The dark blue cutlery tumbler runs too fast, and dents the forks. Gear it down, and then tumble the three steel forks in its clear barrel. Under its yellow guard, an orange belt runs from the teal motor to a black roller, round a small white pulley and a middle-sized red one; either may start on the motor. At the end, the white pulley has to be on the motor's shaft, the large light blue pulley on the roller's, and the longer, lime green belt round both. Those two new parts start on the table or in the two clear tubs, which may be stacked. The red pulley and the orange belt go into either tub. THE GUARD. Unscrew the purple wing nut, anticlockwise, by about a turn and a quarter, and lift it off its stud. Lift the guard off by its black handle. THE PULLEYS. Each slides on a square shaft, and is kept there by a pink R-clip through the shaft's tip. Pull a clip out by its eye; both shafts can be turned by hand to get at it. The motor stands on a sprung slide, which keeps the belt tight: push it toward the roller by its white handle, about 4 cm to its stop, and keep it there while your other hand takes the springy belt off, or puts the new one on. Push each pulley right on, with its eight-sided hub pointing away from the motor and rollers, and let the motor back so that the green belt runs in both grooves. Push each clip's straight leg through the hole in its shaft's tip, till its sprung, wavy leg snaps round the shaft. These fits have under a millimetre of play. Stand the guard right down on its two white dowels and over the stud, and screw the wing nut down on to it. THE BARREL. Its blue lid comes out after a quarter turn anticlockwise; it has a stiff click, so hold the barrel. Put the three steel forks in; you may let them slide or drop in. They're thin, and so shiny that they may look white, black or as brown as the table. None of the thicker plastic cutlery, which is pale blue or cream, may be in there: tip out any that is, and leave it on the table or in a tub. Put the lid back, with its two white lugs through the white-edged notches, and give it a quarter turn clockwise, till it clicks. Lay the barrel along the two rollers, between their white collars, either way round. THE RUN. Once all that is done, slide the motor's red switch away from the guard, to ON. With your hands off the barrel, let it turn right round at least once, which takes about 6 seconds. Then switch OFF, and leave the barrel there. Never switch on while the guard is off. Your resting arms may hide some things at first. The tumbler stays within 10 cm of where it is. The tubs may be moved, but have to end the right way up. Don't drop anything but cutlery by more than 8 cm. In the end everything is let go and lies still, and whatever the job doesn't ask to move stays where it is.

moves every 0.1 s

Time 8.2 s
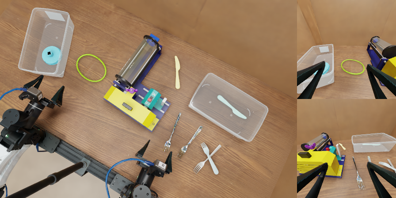C581 R510696236544524586587512452093 L404695302546509588589504454093

R495499510497504506460
R490498521493508512460
R491492525491514517464
R502476522495523516481
R505469524498527516492
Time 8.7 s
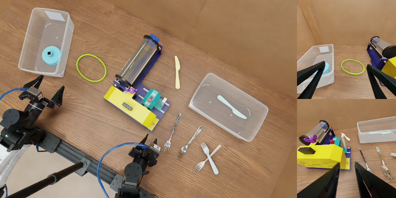C581 R502701246539549578584517448036 L404695302546509588589504454093

R503471526499527517500
R500473528499526518500
R497472530501524518500
R494472533502522519500
R490474535502521519500
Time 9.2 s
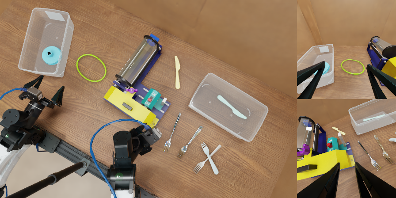C581 R500699256544570556563521425036 L404695302546509588589504454093

R488474537502520520500
R486476538501520520500
R485478539501519521500
R483480540501518522500
R482482540500518522500
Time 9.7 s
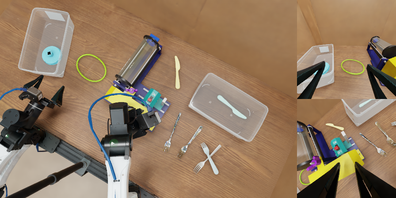C581 R496696268537586537539522410036 L404695302546509588589504454093

R481484540499518522500
R481485541499517522500
R481486540498517522500
R482486540497518522500
R483487538498517521500
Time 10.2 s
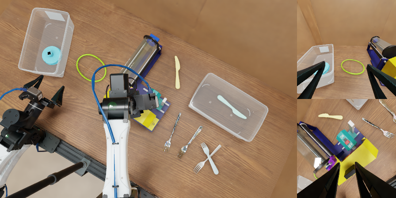C581 R489693281519596519515516402036 L404695302546509588589504454093

R487490530501513516500
R489491526501511514500
R490490522500510512500
R491492524500510511500
R493495520500509510500
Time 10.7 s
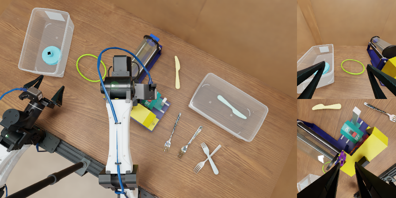C581 R485691288506599512500512401036 L404695302546509588589504454093

R495495517500507508500
R497497514501506506500
R498500512501505504500
R498503510500504504500
R499505510500504503500
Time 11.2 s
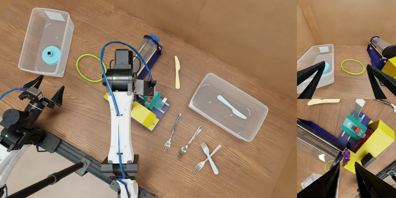C581 R483693291500600510495510401036 L404695302546509588589504454093

R500503509501504503500
R501500507501503502500
R502497506502503501500
R502497507502502501500
R502497506502502501500
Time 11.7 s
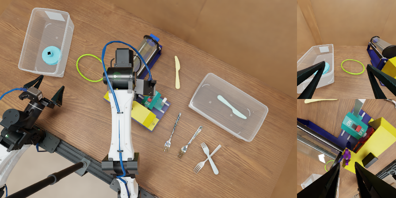C581 R483694292499600509494509401036 L404695302546509588589504454093

R502497506502502501500
R502498504
R501499503
hold
hold
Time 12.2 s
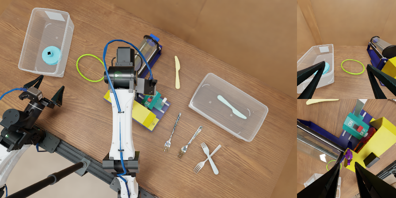C581 R483693293498599510492510401036 L404695302546509588589504454093

hold
hold
R500505500498500499500
R500510500496500499500
R500514500496499499500
R500515500496499499500
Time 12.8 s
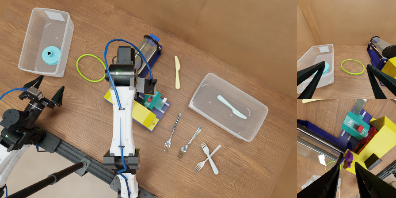C581 R483696293498600507492507401036 L404695302546509588589504454093

R500513498496499499500
R500516498495499499500
R500514498496499499500
R500514497496499499500
R500513497497499499500
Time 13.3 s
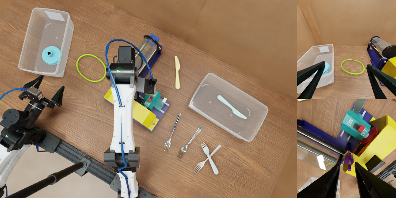C581 R483699294498600505492505400036 L404695302546509588589504454093

R500514497496499499500
R500515495496499499500
R500516496496499499500
R500516495496499499500
R500512496496499499500
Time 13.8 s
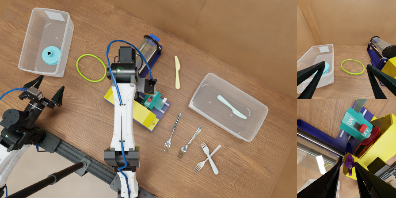C581 R483701294498600503492503400036 L404695302546509588589504454093

R500511495496499499500
R500509496497499499500
R500507496
R500507495
R500507495
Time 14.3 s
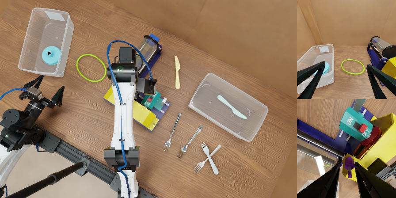C581 R483703293498600501492501400036 L404695302546509588589504454093

R500506496
R500502499
hold
hold
R501499500500499500495
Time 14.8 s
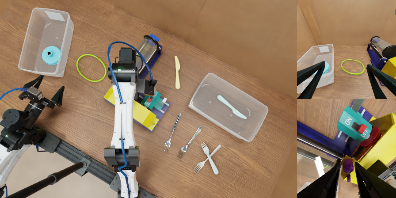C581 R483704293499600500492500400035 L404695302546509588589504454093

R501499500500500500495
R500499500500499500490
R500499500500499500490
R500499500500500500490
R500499501501500500490
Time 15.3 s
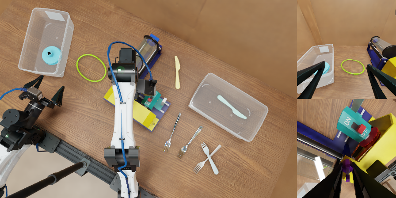C581 R483704292499600499493499400022 L404695302546509588589504454093

R500499501501500500490
R500499501501500500495
R500499501501500500495
R500499501501500500495
R500499501501500500505
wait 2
R500499501501477500500
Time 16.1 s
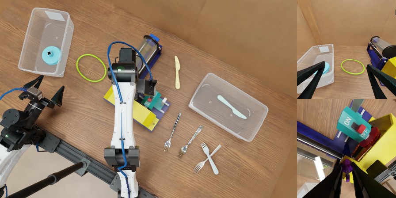C581 R483704292499600499494499400021 L404695302546509588589504454093

R500499501501454500500
R500499500501435499500
R499499500501426499500
R500499500501422499500
R500499500500420499500
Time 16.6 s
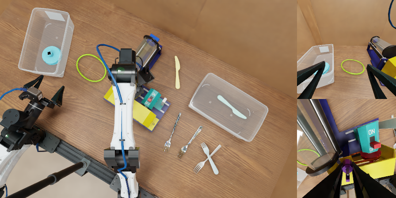C581 R483704293498600499566501425021 L404695302546509588589504454093

R499499500500419499500
R500499500500418499500
R500499500500418499500
R500500500500417499500
R500500500500418500500
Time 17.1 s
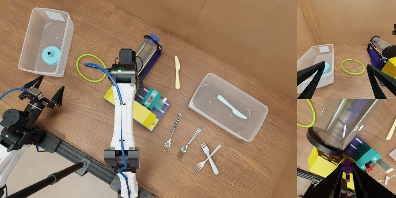C581 R482704293500600498599501515022 L404695302546509588589504454093

R500500500500418500500
R500500500500418500500
R500500500500418500500
R500500500500418500500
R500500501500418500500
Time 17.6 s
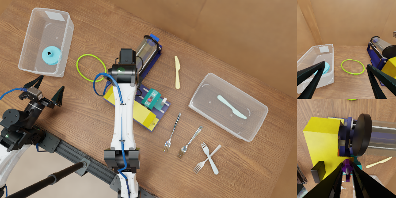C581 R481704292501600499541501591022 L404695302546509588589504454093

R501501501500418500500
R501501501499418500500
R501501501499441500500
R501501502499464500500
R501501502499483501500
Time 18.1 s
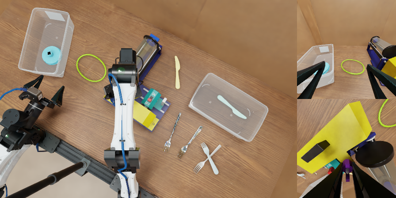C581 R482704291502600500466501594022 L404695302546509588589504454093

R500501502499492501500
R500501502499496501500
R501501502
R501501501
R501501502
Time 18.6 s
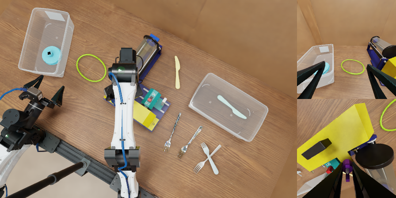C581 R482704291501600499460502592022 L404695302546509588589504454093

R501501501
hold
hold
hold
hold
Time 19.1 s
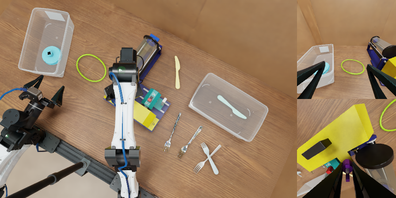C581 R482704291501600499460501592022 L404695302546509588589504454093

hold
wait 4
R500501501500501500514
R500501501500501500509
hold
R496498496
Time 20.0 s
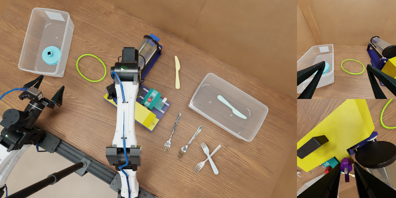C581 R483705292501600499462501592031 L404695302546509588589504454093

R495496497
R496496497
R497496499
R498489498502499501500
R498482499504499501500
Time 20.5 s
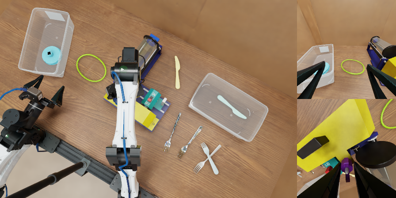C581 R483705292501600499462502593031 L404695302546509588589504454093

R498475499506499500500
R497470500507499500500
R496465499508499501500
R495462500509498501500
R495469499508498501500
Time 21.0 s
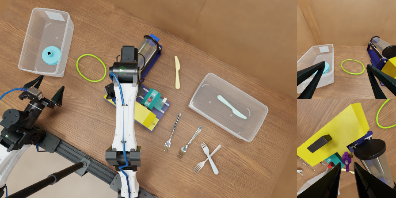C581 R483699292501600502462498593031 L404695302546509588589504454093

R495477499507498501500
R495483498505521502500
R495486497503543504500
R495487497503561506500
R495488497503571506500
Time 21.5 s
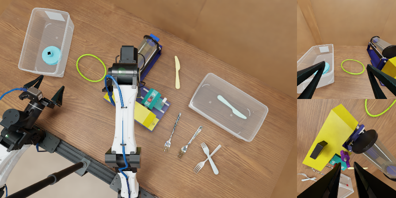C581 R483697292501600504501496600031 L404695302546509588589504454093

R495488496503575507500
R495489496502577507500
R496490495502578507500
R496492496501579507500
R496492495501579508500
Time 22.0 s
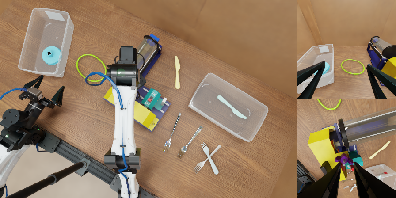C581 R483696294500600505582497557031 L404695302546509588589504454093

R496492495501579508500
R496492495501579507500
R495492495501579508500
R495491495502579507500
R495492495501579507500
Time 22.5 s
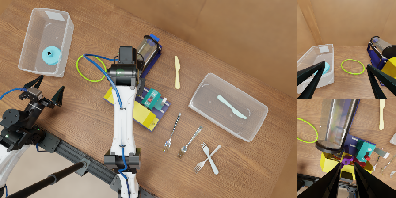C581 R483696294500600505593502463031 L404695302546509588589504454093

R495492495501579508500
R496491495502579507500
R496498496500557505500
R496504496498535503500
R496509497497517502500
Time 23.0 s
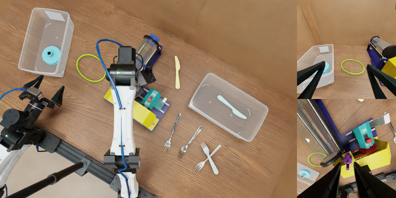C581 R484696294499600506543506410031 L404695302546509588589504454093

R496513497496508501500
R496513497496503501500
R496517497495501500500
R496519497495500500500
R496520497495499500500
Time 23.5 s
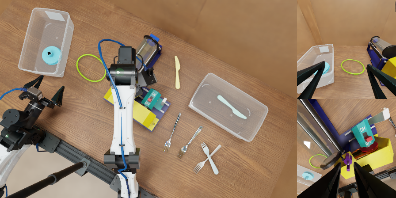C581 R484697293499600505538505408031 L404695302546509588589504454093

R496520497495499500500
R496520497495499500500
R496520497495499500500
R497518497496499500500
R497515497496499500500
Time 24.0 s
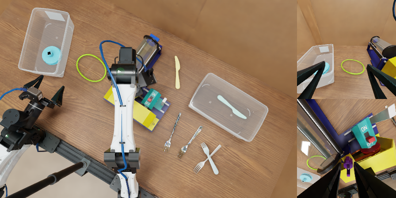C581 R484701294499600503538503408031 L404695302546509588589504454093

R496512496496499500500
R497510497497499500500
R497510497497499500500
R497510497497499500500
R497508497497499500500
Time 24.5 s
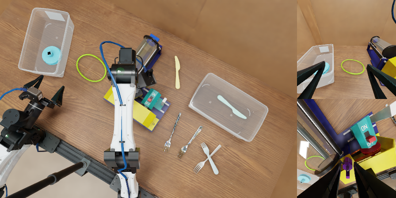C581 R483702293499600501539502408031 L404695302546509588589504454093

R498506498
R499504499
R500502500
hold
hold
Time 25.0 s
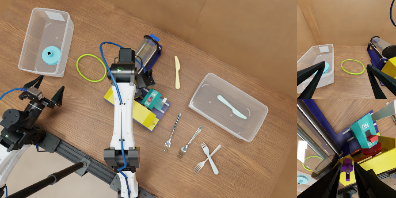C581 R483704293499600499539500408031 L404695302546509588589504454093

R500499500500500500495
R500498500501500500495
R500498500501500500490
R500498500501500500490
R500498500500500500490
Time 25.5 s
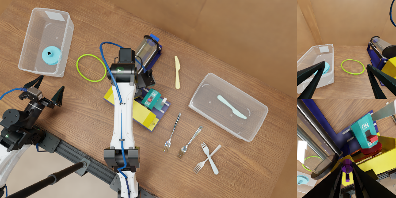C581 R483704293499600499539500408022 L404695302546509588589504454093

R500498500501500500495
R500498500501500500495
R500498500501477500495
R500498500501455500505
R500498500501436499500
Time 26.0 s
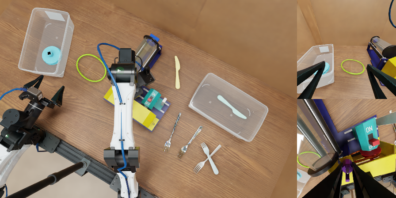C581 R483704293499600499558500419022 L404695302546509588589504454093

R500499500501427499500
R500499500501422499500
R500499500501420499500
R500499500501419499500
R500499500500418500500
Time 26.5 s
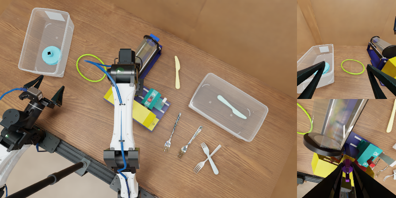C581 R482704293500600498600500498022 L404695302546509588589504454093

R500499501500418500500
R500499501500418500500
R500499501500418501500
R500500501500418501500
R499500501500418501500
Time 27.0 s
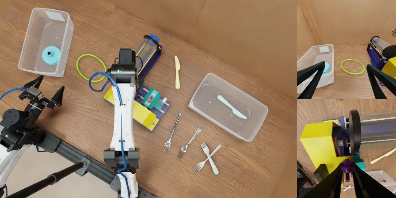C581 R481703292502600499557500582022 L404695302546509588589504454093

R499500501500418501500
R499500501499418501500
R499500501499418501500
R500500502500441502500
R500501502500463502500
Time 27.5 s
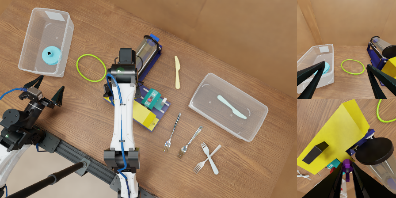C581 R482703291503600500472501596022 L404695302546509588589504454093

R499501502500481502500
R499501501499490502500
R499501501499495502500
R499501502499497502500
R499501502
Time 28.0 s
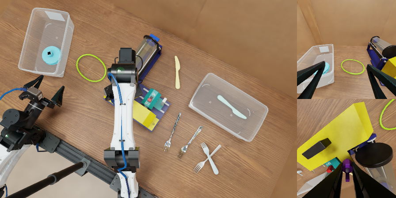C581 R482703291503600500461501592022 L404695302546509588589504454093

R499501502
R499501502
R498501501
hold
hold
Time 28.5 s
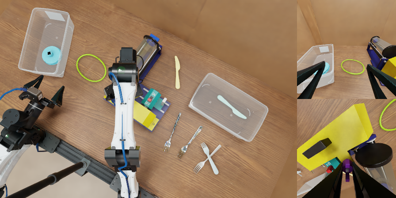C581 R482703291501600499460501592022 L404695302546509588589504454093

hold
R500501500500501500514
R500501500500501500509
hold
R502497500
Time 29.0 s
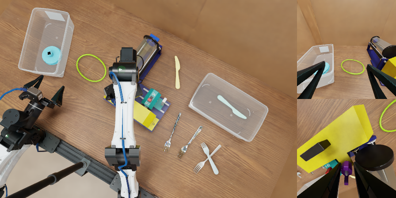C581 R481704291500600498460502592031 L404695302546509588589504454093

R503496500
R503496500
R502497500
R502489500503500499500
R502482500504500499500
R502476500506500499500
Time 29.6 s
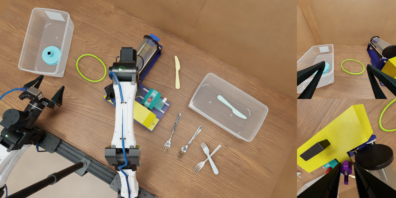C581 R481704291500600499461501592031 L404695302546509588589504454093

R502469501508500499500
R502466499509500499500
R502461499510500499500
R502465499509500499500
R502473499507500499500
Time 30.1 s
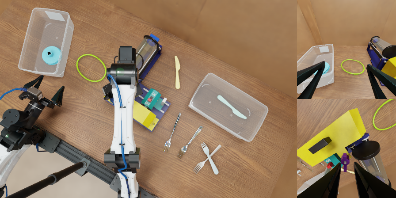C581 R481697292500600505461496592031 L404695302546509588589504454093

R502481498504522501500
R502484497503545503500
R502484498503563505500
R502485498503572505500
R502485498503576506500
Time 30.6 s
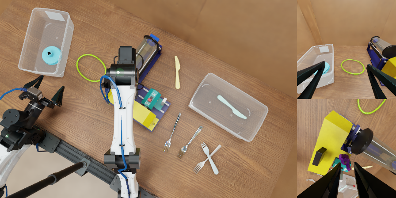C581 R481697293500600505518496598031 L404695302546509588589504454093

R502485497503578506500
R501485496502579506500
R501486495502580507500
R502487495502580507500
R501487495502580507500
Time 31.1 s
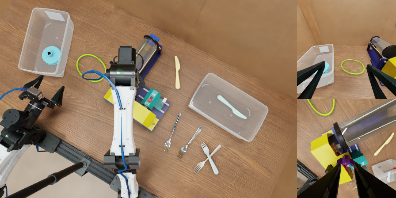C581 R481696294499600505591499541031 L404695302546509588589504454093

R501488494502580507500
R500489494501580507500
R500490495501580507500
R500490495502580507500
R499489496502580507500
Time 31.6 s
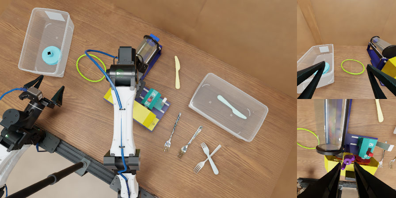C581 R483695294499600506584504446031 L404695302546509588589504454093

R498490495501580507500
R498496496500557505500
R497501496498535503500
R497506497497517501500
R497511497496508500500
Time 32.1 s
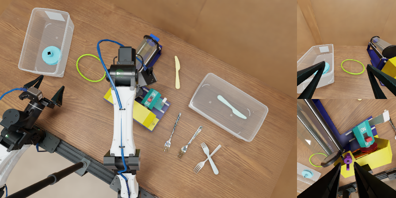C581 R484696293498600506541506409031 L404695302546509588589504454093

R497511498496503500500
R497514498495501500500
R497516498495500500500
R497516497495500500500
R497516497496499500500
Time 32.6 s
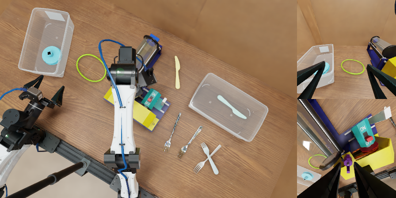C581 R484698294498600504538504408031 L404695302546509588589504454093

R497517497496499500500
R497516496495499500500
R497512496496499500500
R497511497496499500500
R497511497496499500500
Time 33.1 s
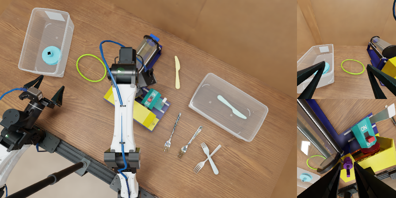C581 R484700293498600503538503408031 L404695302546509588589504454093

R497510497497499500500
R497509497497499500500
R497508497497499500500
R498505498
R499505498
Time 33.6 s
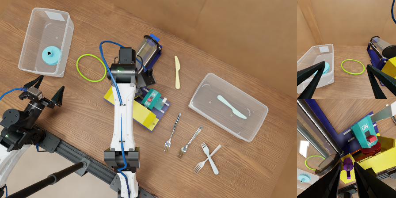C581 R483702293498600501539502408031 L404695302546509588589504454093

R499504498
R500502498
hold
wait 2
R500500500500500500495
R500500500500500500495
